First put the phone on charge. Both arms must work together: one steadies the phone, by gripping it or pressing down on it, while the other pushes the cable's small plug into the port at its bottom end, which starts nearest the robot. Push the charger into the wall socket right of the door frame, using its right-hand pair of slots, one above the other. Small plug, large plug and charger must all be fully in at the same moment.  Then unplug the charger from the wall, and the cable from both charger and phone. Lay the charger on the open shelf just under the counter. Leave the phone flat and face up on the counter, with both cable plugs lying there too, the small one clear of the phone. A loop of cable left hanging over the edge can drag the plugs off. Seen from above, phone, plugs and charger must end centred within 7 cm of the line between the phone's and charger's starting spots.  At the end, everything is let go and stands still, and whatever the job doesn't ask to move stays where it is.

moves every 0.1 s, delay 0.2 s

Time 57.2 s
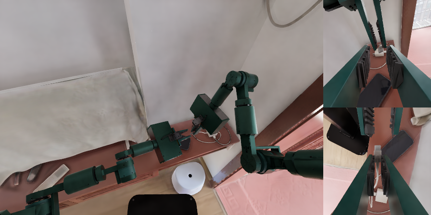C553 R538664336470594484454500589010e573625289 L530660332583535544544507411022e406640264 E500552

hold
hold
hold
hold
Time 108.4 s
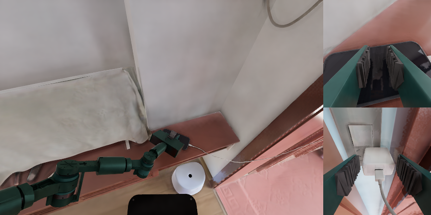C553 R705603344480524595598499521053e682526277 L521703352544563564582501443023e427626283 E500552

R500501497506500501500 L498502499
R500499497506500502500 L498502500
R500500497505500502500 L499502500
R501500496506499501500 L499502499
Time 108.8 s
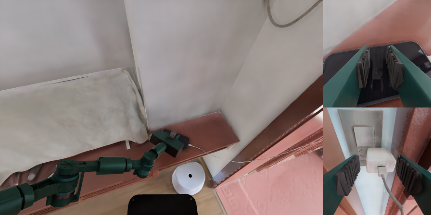C553 R705603343479515597598500521053e684533277 L521703352544563564582501443023e427626283 E500552

R500500498504499500500 L498502500
R501502500503498500500 L498502500
R502501500504496501500 L499502500
R502502500505496501500 L498502500
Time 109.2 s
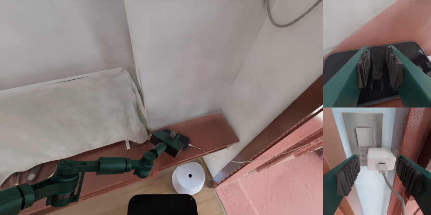C553 R705602342477509597597498523053e686539277 L521703352544563564582501443023e427626283 E500552

R502503501505496501500 L498502499
R502503501505496501500 L498502500
R501502500504497501500 L499502500
R500502500501499501475 L499502499
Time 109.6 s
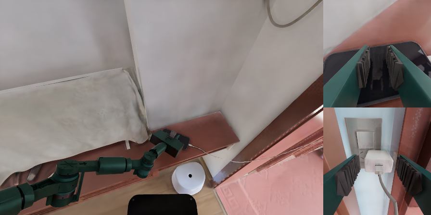C553 R706603342470501596596499530053e687547278 L521703352544563564582501443023e427626283 E500552

R500501500500500500475 L499502499
R500500500500500499484 L498502500
R500500500500500500495 L498502500
L498502500
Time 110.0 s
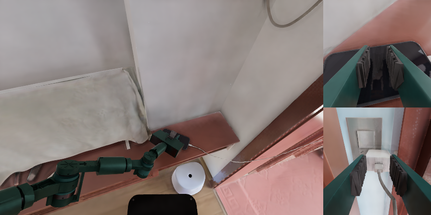C553 R706604342470500595595499530031e687550278 L521703352543563564582501443023e427626283 E500552

L498502500
L499502499
L499502499
L498502500
L499502500
L498502499
L498502499
L499502500
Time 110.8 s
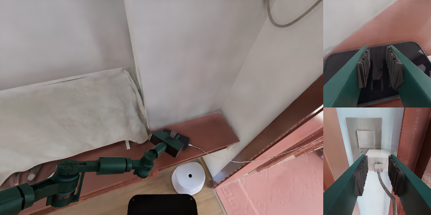C553 R706604342470500595595500530029e687550278 L520703352544563564582501443023e427626283 E500552

L499502500
L498502500
L498502499
L499502499
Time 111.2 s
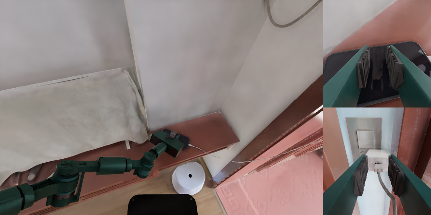C553 R706604342470500595595500530029e687550278 L520703352543563564582501443023e427626283 E500552

L499502500
L499502500
L499502499
L498502499
L498502500
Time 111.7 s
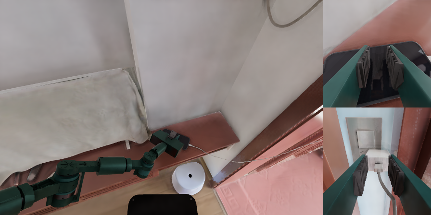C553 R706604342470500595595500530029e687550278 L520703352543563564582501443023e427626283 E500552

L498502500
L499502499
R499500501 L499502499
R499499502 L498502500
R500499503 L498502500
R500499504 L499502499
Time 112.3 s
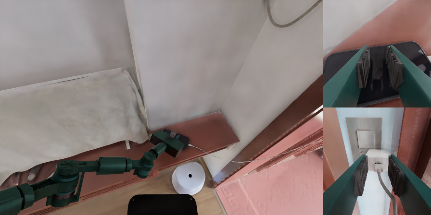C553 R706604343470500595595500530029e687550278 L520703352543563564582501443023e427626283 E500552

R499500504 L498502500
R499500503 L498502500
R499500504 L499502500
R498499504 L499502499
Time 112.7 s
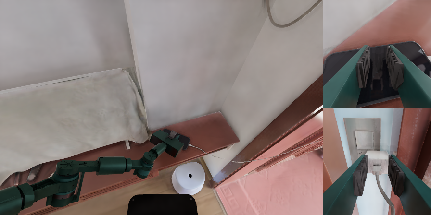C553 R706603344470500596596499530029e687549278 L520703352543563564582501443023e427626283 E500552

R498499503 L499502499
R499500503 L498502500
R499500504 L499502500
R499500503 L499502499
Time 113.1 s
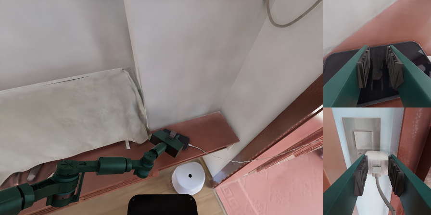C553 R706603345470501596596500530029e687548278 L520703353543563564582501443023e427626283 E500552

R499500502 L498502499
R499500502 L498502500
L499502499
R499500501 L499502499
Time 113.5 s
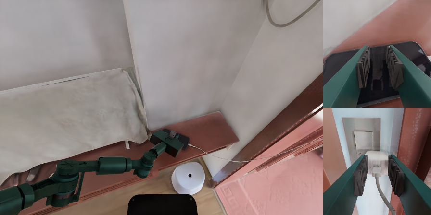C553 R706603346470501595595500530029e687548278 L520703353543563564582502443023e427626283 E500552

R500500500 L498502500
R500500500 L498502499
L499502499
R499500500 L498502499
R499500500500500500471 L498502499
R499500501500500500471 L498502500
R499500501500499500481 L498502500
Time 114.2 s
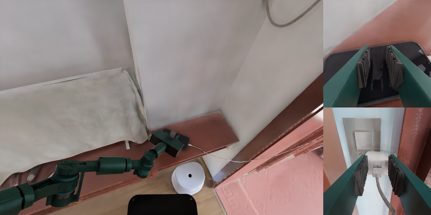C553 R706603345470500595595499530016e687548278 L520703353543563564582501443023e427626283 E500552

R500501501500499500488 L498502499
R500501501500500500488 L499502499
R499500501500500500488 L498502500
L498502500
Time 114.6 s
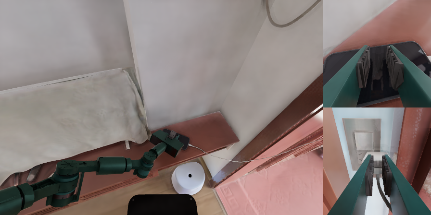C553 R706603345470500595595499530012e687548278 L520703353543563564582502443023e427626283 E500552

L498502499
L499502499
L498502500
L498502499
L498502499
L499502500
L498502500
L498502499
L498502499
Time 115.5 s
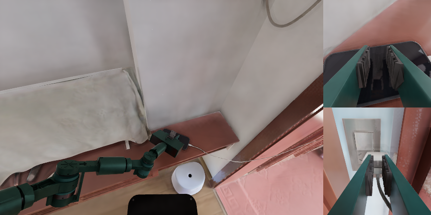C553 R706603345470500595595500530012e687548278 L520703353543563564582502443023e427626283 E500552

L498502500
L498502500
L499502499
R500500500 L498502499
L498502500
R500501498 L498502500
R501501495 L499502499
R502500493 L498502500
R502500492 L498502499
R502501492 L498502499
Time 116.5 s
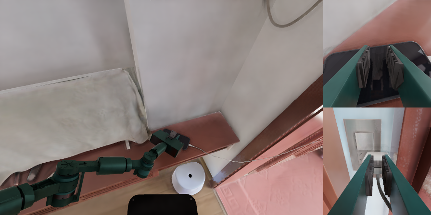C553 R706603344470500595595499530012e687549278 L520703352544563564582501443023e427626283 E500552

R503501492 L499502500
R502500495 L499502500
R501500495 L499502500
R502501494 L498502500
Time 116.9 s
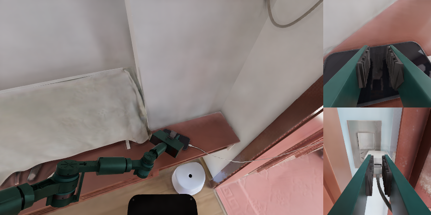C553 R707603340470500595595499530012e687551278 L521703352543563564582501443023e427626283 E500552

R502501494 L499502499
R501500496 L499502500
R501500496 L499502500
R502500495 L499502500
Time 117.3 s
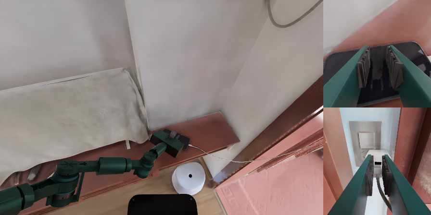C553 R708603338470500595595499530012e687552278 L521703352544563564582501443023e427626283 E500552

R502501495 L499502500
R501501496 L498502499
R501500496 L498502499
R501500497 L499502500
